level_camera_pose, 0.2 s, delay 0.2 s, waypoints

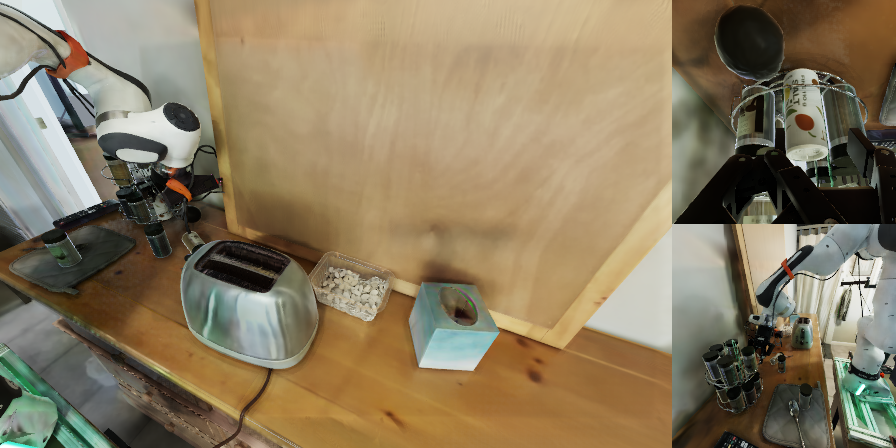R -487 426 702, -53 77 35, -56 -1 -83, 54. Camera 542, 4 58 82, 100 -7 0
R378606425447577535444499417054

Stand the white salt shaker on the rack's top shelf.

R374614430447577535444500417055
